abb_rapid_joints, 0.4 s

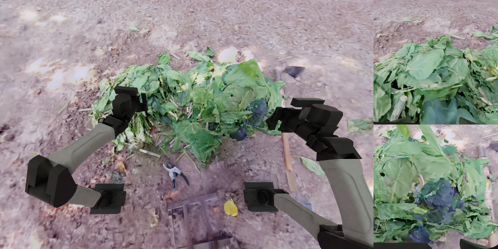R joints 0 74 71 -41 0 0, 341 -412 269, 73 -1 -68, -1 -100 0, 74. L joints -22 106 71 7 -15 -7, 495 251 173, 89 -8 -46, -10 -100 -1, 74. Camera 133 7 838, 32 -2 -95, -1 -100 2
T_ROB_R: MoveAbsJ [-0.3,73.5,71.2,-40.5,0.3,0.3], vmax, fine, tool0;
T_ROB_R: g_MoveTo 74.0;
T_ROB_L: MoveAbsJ [-21.9,106.1,70.9,7.2,-14.9,-7.1], vmax, fine, tool0;
T_ROB_L: g_MoveTo 73.9;

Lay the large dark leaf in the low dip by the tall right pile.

T_ROB_L: MoveAbsJ [-19.4,107.9,67.1,11.6,-6.8,-3.5], vmax, fine, tool0;
